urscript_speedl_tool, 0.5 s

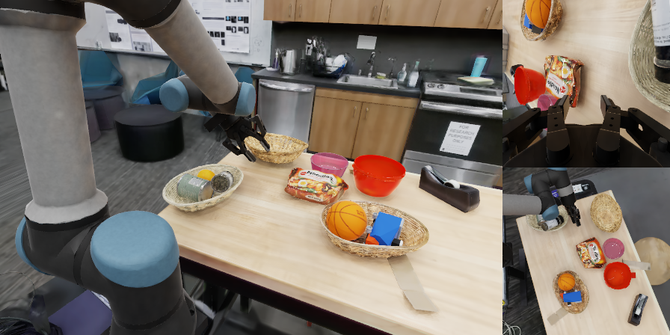R 27 362 759, 64 73 -22, -74 67 6, 45. Camera 467, 1 48 88, 100 -2 0

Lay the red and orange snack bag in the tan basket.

speedl(in_tool([0.000, -0.005, 0.004, 0.03, -0.01, 0.05]), a=5)
rq_move(121)
